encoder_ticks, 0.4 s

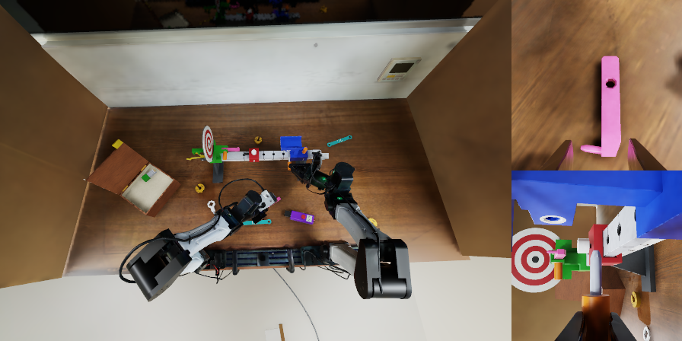R joints -2 75 24 31 -57 70, 317 -118 186, 54 82 -19, -3 -20 -98, 13. L joints -49 82 28 6 5 8, 206 -14 56, 36 -56 -75, -84 -54 -1, 30. Camera 40 22 909, 35 0 -94, -3 -100 -1
2027,2905,2319,2406,1405,2846,13,1487,2978,2361,2118,2104,2142,30

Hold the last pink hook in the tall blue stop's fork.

2020,2906,2347,2414,1369,2866,0,1478,2981,2358,2118,2108,2142,29
